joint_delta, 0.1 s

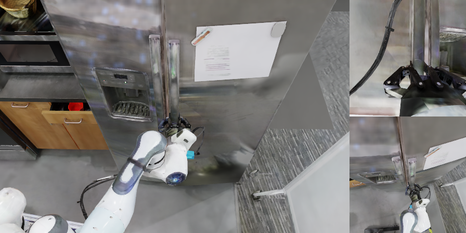R joints 64 -64 -105 -104 19 154 -95, 542 535 282, -14 93 -33, -99 -15 0, 36. Camera 628 -112 1327, -7 52 -85, 99 13 0

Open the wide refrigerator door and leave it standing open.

R430515504485493454499464
